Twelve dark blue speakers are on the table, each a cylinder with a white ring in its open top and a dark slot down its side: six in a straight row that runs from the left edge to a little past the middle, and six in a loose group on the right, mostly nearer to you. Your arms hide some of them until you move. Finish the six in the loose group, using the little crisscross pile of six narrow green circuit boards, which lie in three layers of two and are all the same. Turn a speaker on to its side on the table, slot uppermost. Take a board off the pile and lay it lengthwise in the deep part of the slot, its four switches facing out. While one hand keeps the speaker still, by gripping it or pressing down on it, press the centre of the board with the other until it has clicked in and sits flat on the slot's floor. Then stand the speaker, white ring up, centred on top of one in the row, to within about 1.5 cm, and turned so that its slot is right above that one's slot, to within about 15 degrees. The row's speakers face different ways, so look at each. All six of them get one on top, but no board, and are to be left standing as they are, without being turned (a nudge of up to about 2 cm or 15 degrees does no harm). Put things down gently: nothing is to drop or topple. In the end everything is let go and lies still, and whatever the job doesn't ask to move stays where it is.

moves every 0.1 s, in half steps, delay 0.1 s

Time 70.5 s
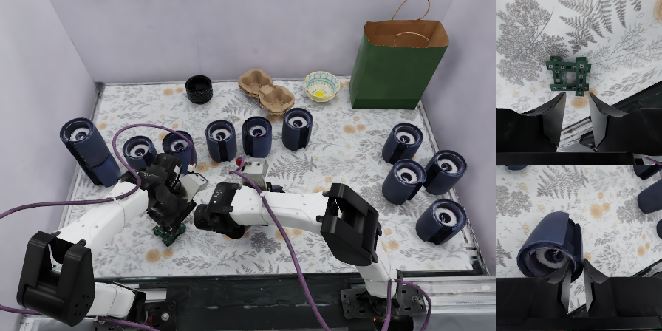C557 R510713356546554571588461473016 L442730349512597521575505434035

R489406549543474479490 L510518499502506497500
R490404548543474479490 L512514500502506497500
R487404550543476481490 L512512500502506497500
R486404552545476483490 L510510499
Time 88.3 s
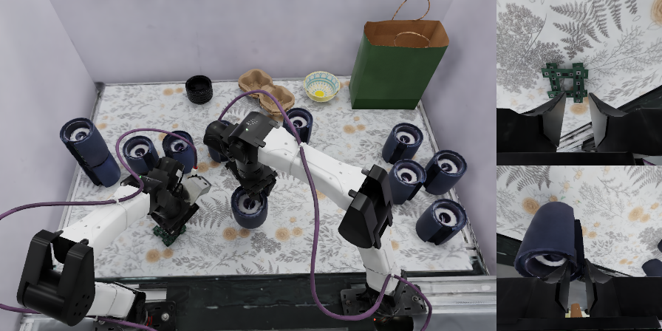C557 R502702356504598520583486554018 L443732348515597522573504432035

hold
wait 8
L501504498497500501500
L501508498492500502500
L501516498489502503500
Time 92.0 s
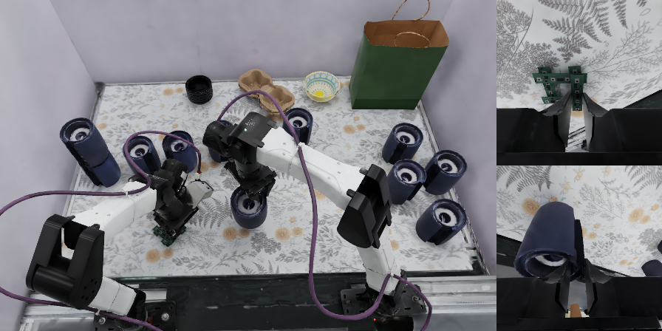C557 R501702356504598520582485555018 L443737347512598514572501431016

R491482511542464492490 L491424539504468498490
R487478518551464493490 L482428550504454498490
R484480528558468492490 L472438560503442499490
R480482537563472491490 L465450563498438499490
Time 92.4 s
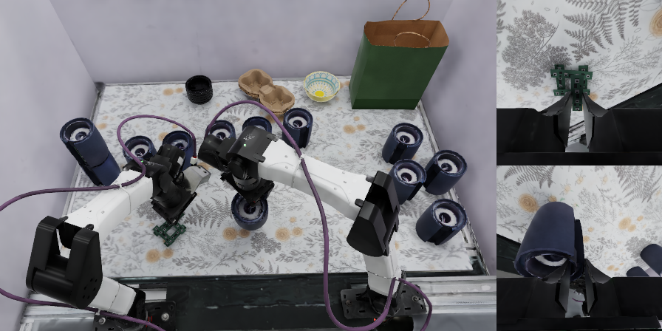C557 R501701354503594533571475566018 L443727354513597519579502438016

R474482545568476491490 L465450563496436500490
R469482549571478493490 L464442565497436501490
R465478551575480495490 L466432566497436501490
R461472554578482497490 L465426563497436501490
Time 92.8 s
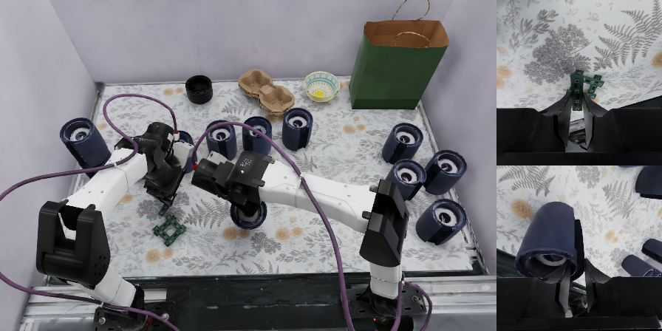C557 R499702353501586551558457569018 L440721365508597521592501461016

R467464552566488502490 L473446538496450502490
R462458557570490504490 L474458529495454501490
R459452557573490506490 L476466521495458501490
R456450555581490504490 L476466525496460502490
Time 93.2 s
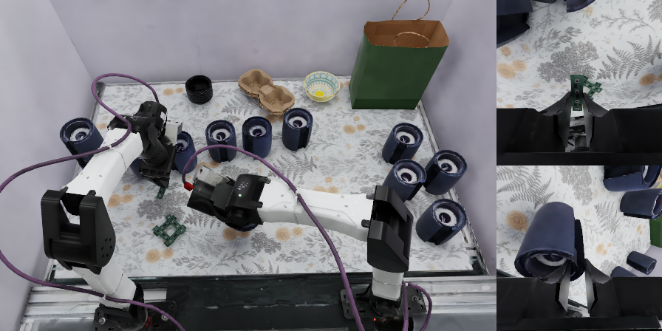C557 R495704355496575566549444567018 L437715373504597522598500481016

R451448552583490505490 L476470525499464502490
R449442551581494508490 L481476512499474502490
R451434552581498513490 L485480503499482502490
R456426551576502517490 L486482501499486502490
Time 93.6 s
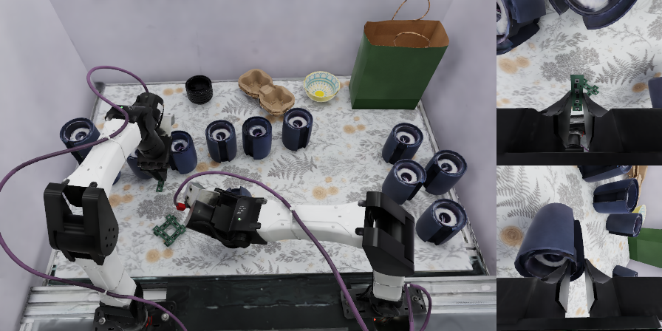C557 R489707356488561579538430560018 L436713377502598521600500493016

R460424548575506519490 L487482502501488503490
R466424542569510520490 L488482505501488503490
R469424537567512521490 L487482506502490504490
R474428533562514520490 L488486505501490503490
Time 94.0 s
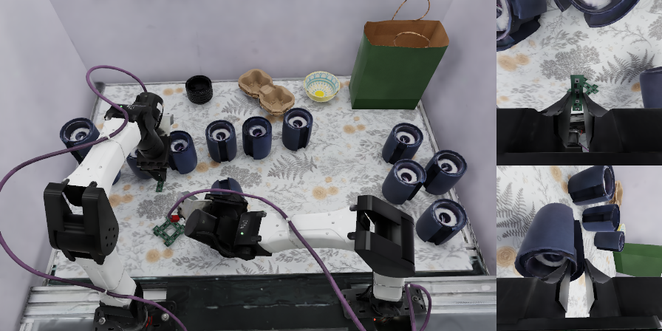C557 R483707360479545587533420550018 L435712376501598521600500495016

R476434530560516521490 L491492499501494503490
R479444527555518521490 L495498497
R481454524552520522490
R485460521550520522490
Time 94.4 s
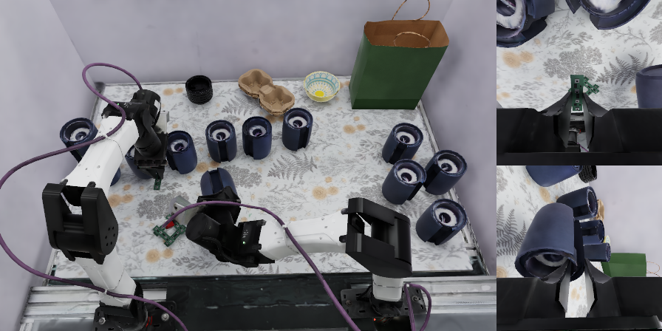C557 R478704362473529592531413537018 L434711377499598521600501499016

R488460516546520525490
R490458513544520528490
R493458512541518529490
R494462510540518531490
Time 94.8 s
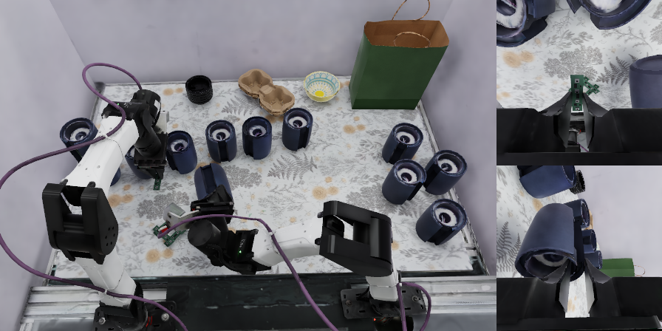C557 R472705364471514595529407523018 L434711377499598521600502499016

R496468507537516531490
R500482504536514530490
R501490503533512531490
R507496500526510531490
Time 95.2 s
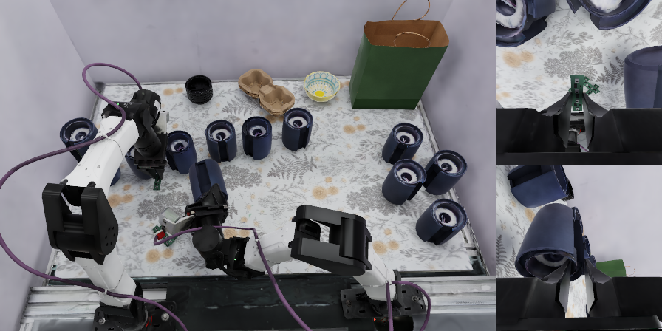C557 R470707366471503596529405511018 L434711377499598521600502499016

R509498496518508532490
R512496495513506533490
R510498494507506535490
R508508495505504531490 L513496494501498498490
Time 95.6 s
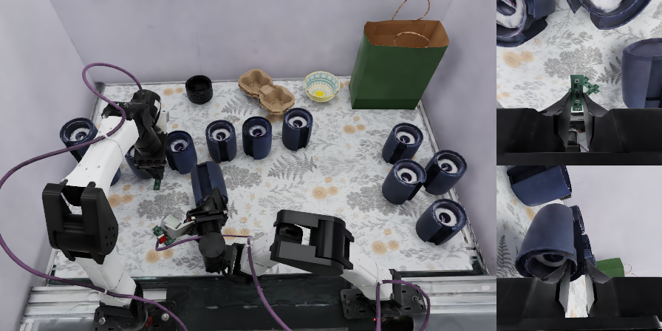C557 R470712366474497596530405505018 L434711377499598521600502499016

R506518494504504528490 L526492487501494498490
R504524493503502527490 L554492483501486498490
R504522493503502527490 L577492480503480499490
R501512494502500529490 L579494479503480499490
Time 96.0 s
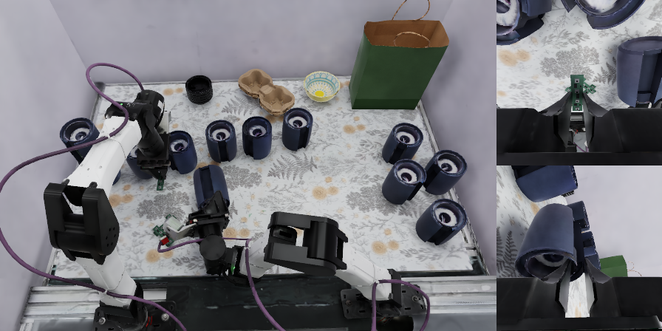C557 R471717366475498597529404505018 L438711376499598521600501501016

R501506494503500530490 L580496491503476499490
R501504494503500530490 L571500505503472499490
R501506494503502527490 L568502515503472499490
R501504494503502527490 L555504521502476501490
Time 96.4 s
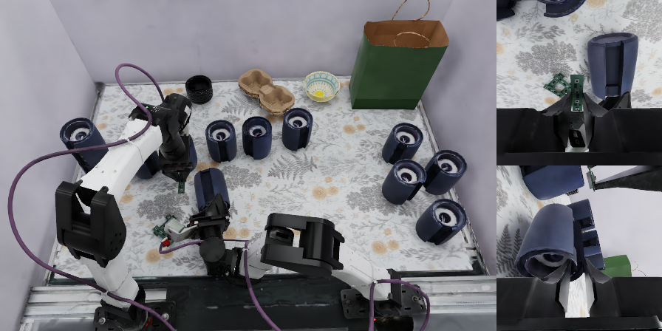C557 R471720366475499597530405507018 L451710375498597522600500508016

R501500494504502525490 L548512517500478500490
R500498496504500525490 L540514512499480502490
R500498496505500524490 L532512512502482501490
R500498496505500524490 L530508513502486501490
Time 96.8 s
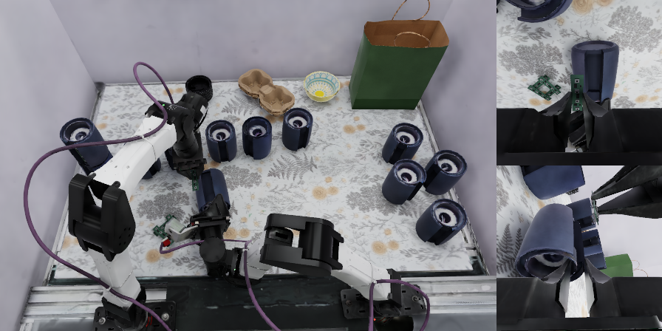C557 R471721366475499597531405507018 L458712377497597522599500516016

R500498496505500524490 L525508512502488501490
R500498496504500521490 L521506515502490501490
R499496497503500518490 L516510512502492501490
R498494496504498514490 L513514510502492501490
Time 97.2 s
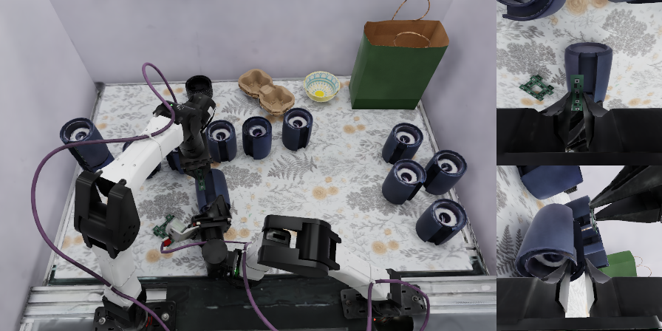C557 R472721366477497597536407505018 L462713377496597522598500521016

R495492497503498511490 L511518509502494501490
R494492499502496508490 L511520509502494501490
R494490499501496505490 L509520508
R494490499 L507520504
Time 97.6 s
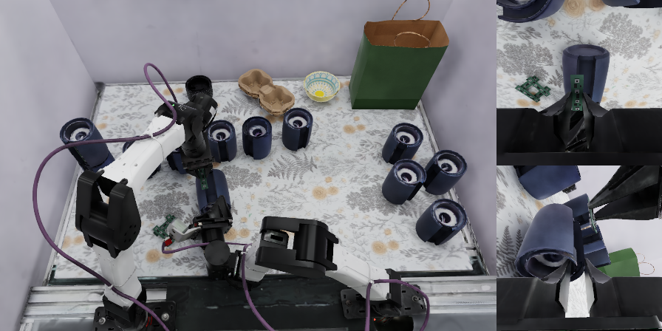C557 R472721366478495597539408504018 L463713378496597524597498523016

R494490499 L503520502
R494492499 L502518501
R494492499 L502518501
R497492501 L503516499
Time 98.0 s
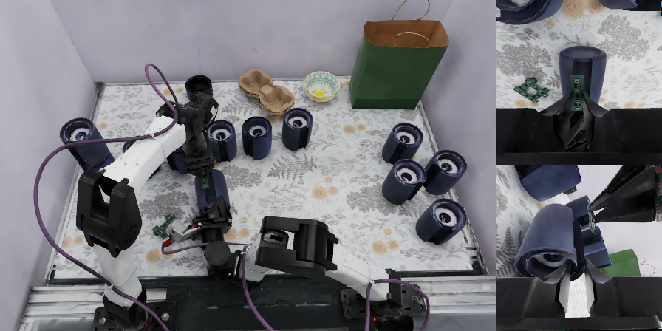C557 R471721365476495597539408505018 L463714379496597524597498523016

R502492501 L501512498
R505492503 L499506497
R505492503
R505492503
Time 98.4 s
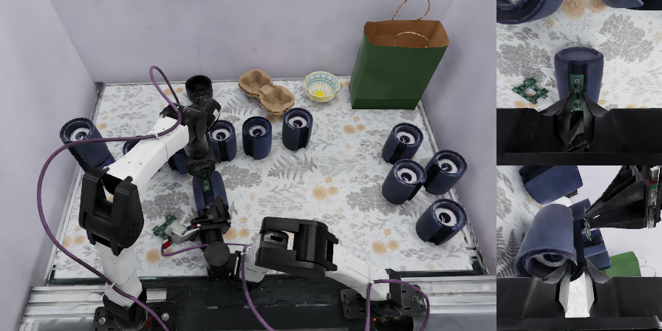C557 R470721365475495597539408506018 L464716379494597523597500524016

R505492503
R505492503
R505494503
R505494503
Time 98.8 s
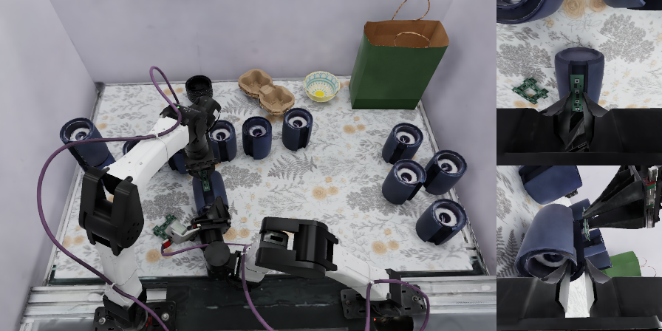C557 R470721365475495597540408505018 L463716379494597523597500524016

R503494502
R502494501
R500496500
R500496500
